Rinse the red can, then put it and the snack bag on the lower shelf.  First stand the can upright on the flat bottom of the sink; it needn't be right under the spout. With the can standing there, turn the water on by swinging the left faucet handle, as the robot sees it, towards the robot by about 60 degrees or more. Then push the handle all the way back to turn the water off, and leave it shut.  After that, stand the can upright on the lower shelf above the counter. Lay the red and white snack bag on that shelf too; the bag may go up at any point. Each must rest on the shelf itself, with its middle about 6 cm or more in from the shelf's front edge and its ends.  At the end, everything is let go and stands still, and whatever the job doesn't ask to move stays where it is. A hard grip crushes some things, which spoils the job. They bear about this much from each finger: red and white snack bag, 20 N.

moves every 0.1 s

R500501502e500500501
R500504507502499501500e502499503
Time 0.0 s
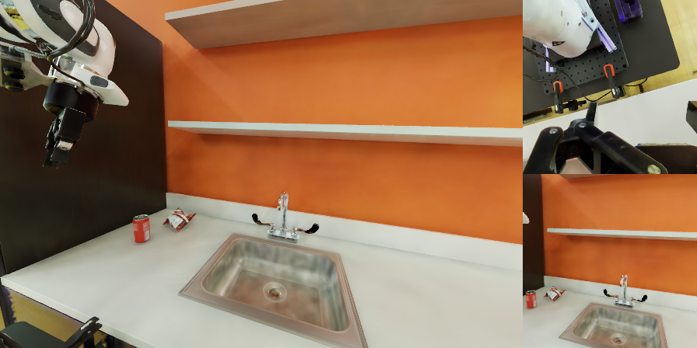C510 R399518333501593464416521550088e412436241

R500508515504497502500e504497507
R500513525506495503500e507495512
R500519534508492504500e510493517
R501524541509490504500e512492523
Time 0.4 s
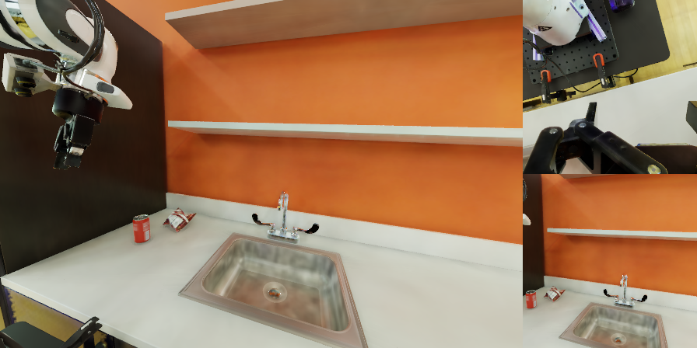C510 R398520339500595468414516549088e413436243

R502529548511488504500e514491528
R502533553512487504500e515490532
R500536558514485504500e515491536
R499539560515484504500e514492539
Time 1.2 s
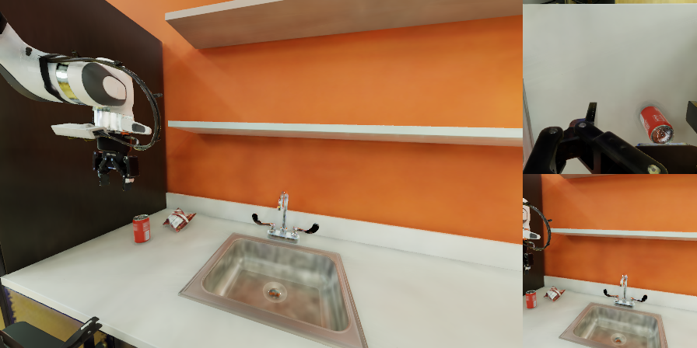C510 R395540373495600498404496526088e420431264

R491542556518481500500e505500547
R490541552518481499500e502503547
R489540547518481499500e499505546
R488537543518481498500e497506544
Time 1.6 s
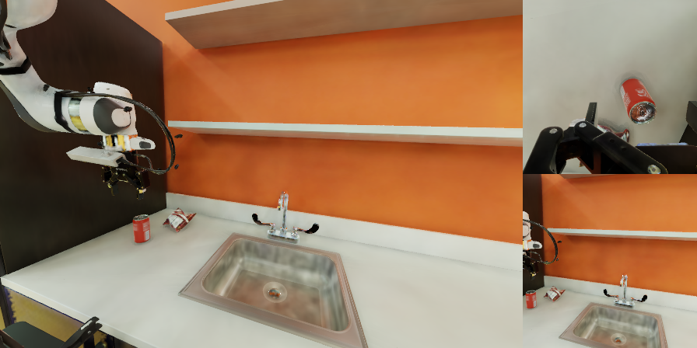C510 R390553391492598517401491505088e420432279

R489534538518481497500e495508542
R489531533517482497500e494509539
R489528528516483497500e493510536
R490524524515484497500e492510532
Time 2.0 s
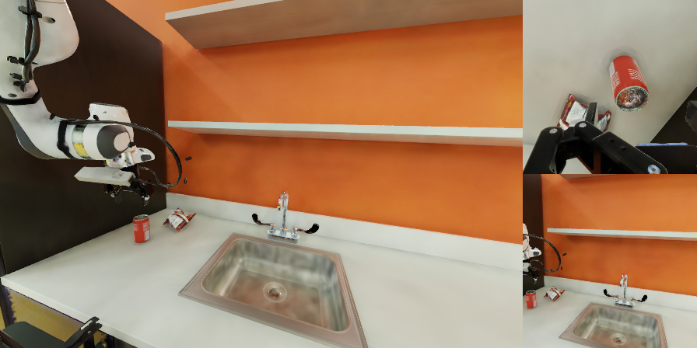C510 R386562400489594532401493488088e418434290

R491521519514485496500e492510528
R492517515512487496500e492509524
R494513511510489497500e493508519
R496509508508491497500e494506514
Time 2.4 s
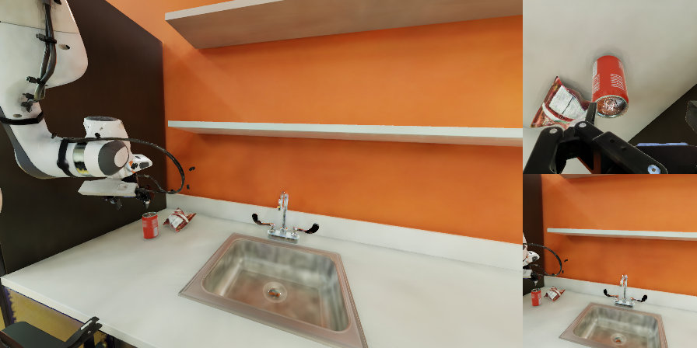C510 R383567405487590541403497476088e416437298

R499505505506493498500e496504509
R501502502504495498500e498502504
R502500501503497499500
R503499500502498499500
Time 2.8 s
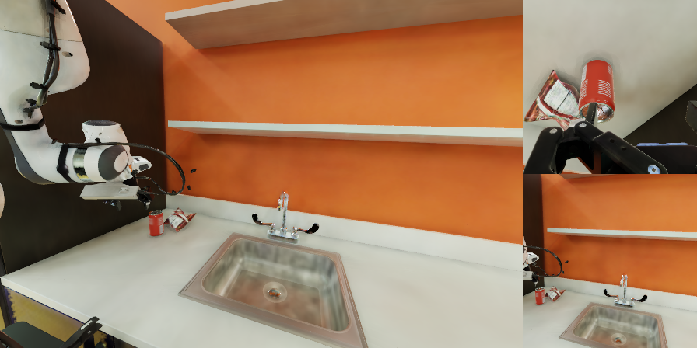C510 R382568406486589543404499472088e415438300

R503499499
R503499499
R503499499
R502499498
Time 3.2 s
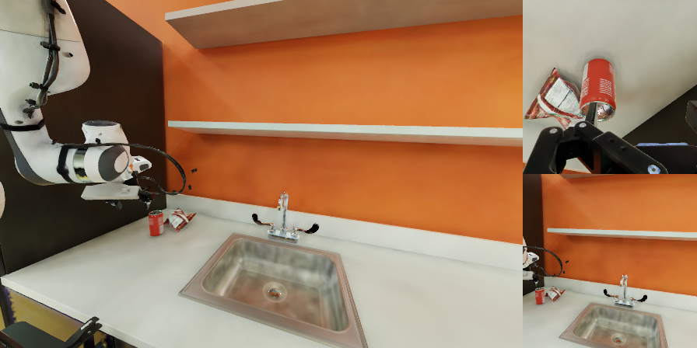C510 R382568406486589544404500471088e415438300

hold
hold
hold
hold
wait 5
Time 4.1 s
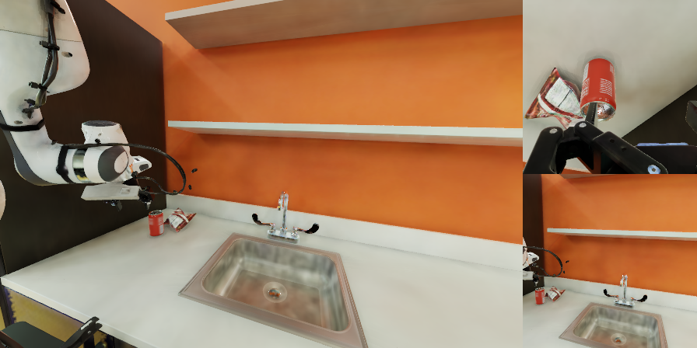C510 R383568406486588545404500471088e415438300

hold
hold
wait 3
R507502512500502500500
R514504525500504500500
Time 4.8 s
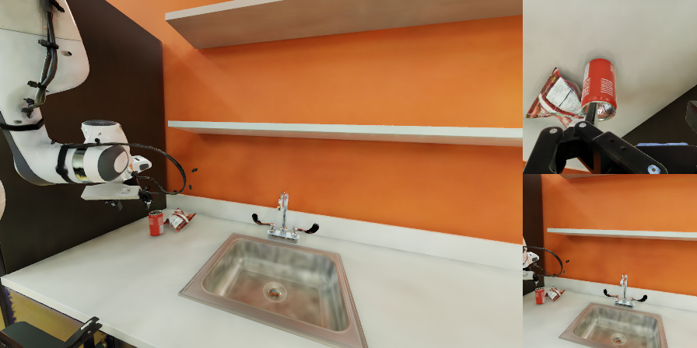C510 R383568406487588545404500471088e415438300

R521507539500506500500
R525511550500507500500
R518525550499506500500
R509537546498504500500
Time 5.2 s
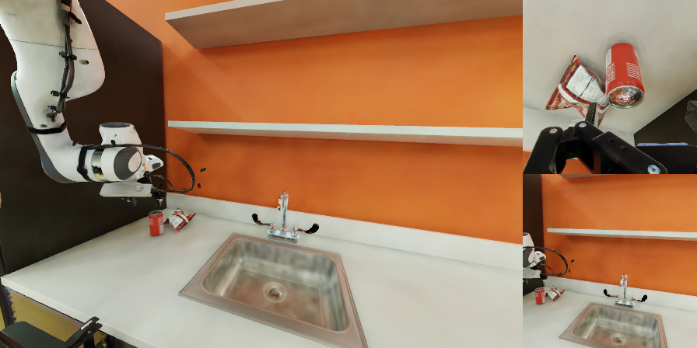C510 R390568416489588547403500477088e415440305

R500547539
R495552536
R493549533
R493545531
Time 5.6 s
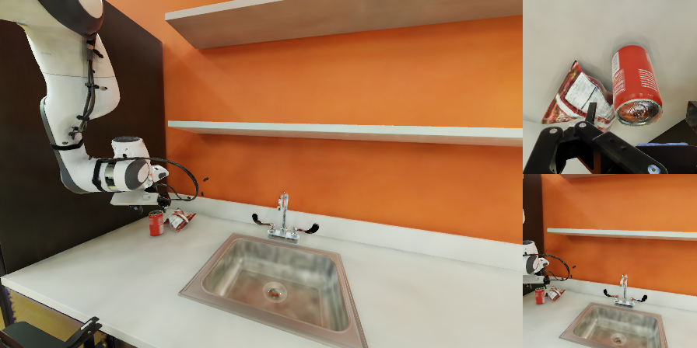C510 R390579423491589545402501478088e413447316

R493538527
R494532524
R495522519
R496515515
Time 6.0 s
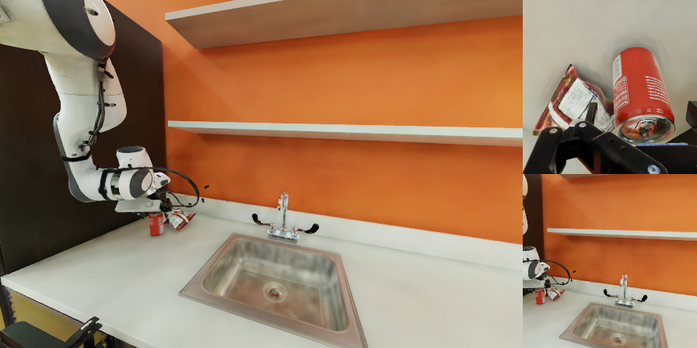C510 R389586427491589545402501478088e412453322

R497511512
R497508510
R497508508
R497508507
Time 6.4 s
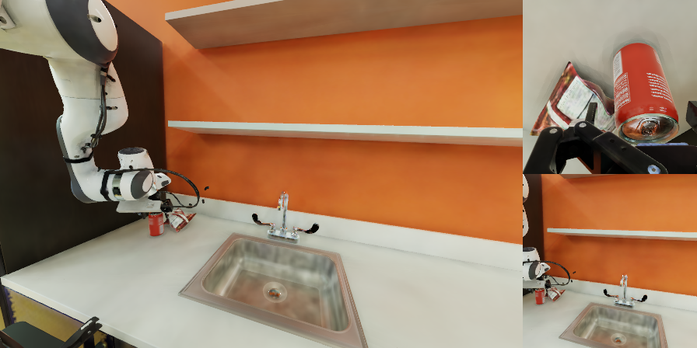C510 R389587429491589545402501478088e412454323

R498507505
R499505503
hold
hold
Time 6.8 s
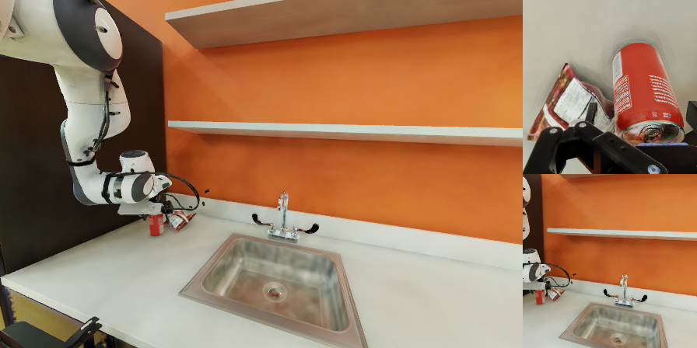C510 R389589430490588546402500479088e412456326

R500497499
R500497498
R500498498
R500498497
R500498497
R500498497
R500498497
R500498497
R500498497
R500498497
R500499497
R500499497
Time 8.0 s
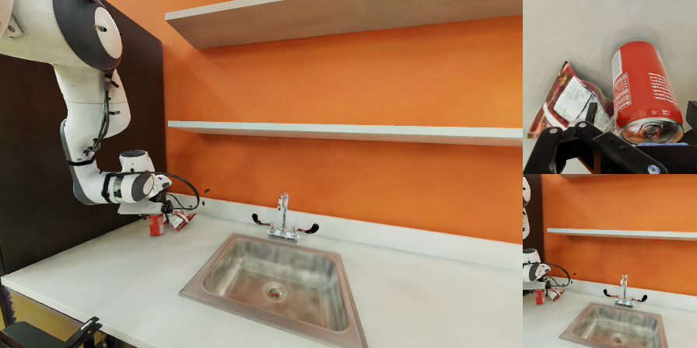C510 R388589430490588546402500478088e412456325

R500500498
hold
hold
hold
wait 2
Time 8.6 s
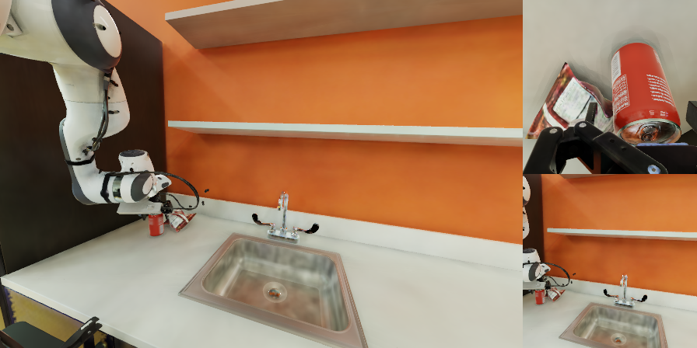C510 R388588430490588546402500478088e412455325

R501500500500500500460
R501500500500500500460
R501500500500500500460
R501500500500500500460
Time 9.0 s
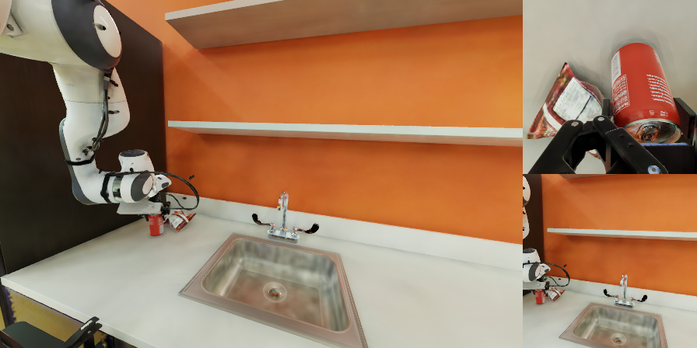C510 R388588430490588546402500478061e412455325

R501500500500500500460
R501500500500500500460
R501500501500500500460
R501500501500500500460
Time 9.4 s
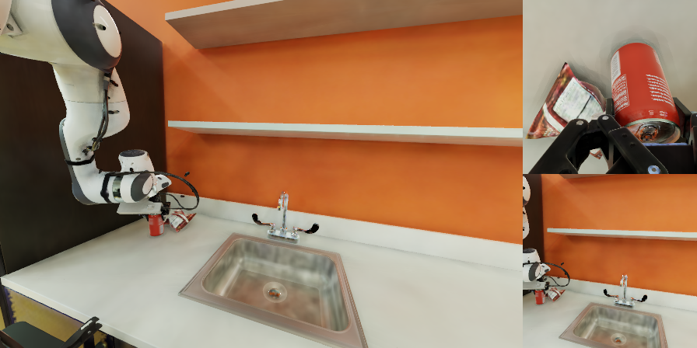C510 R388588430490588546402500478058e412455325

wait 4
R501483501
R500466500
R500447500
R499432499
R517434492500502500490
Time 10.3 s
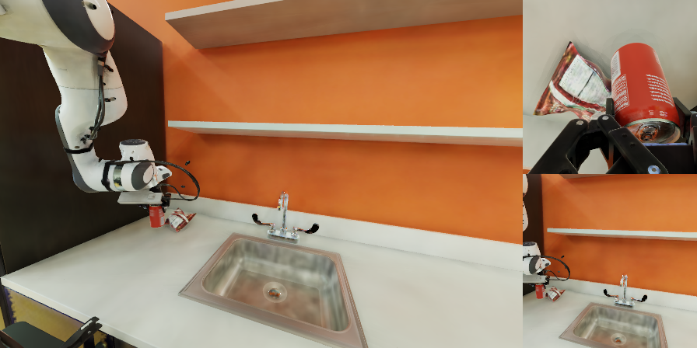C510 R389577431490588546402500479058e414450319

R534442485500505500490
R557463478499509499490
R571481473499511499490
R578492472499513500490
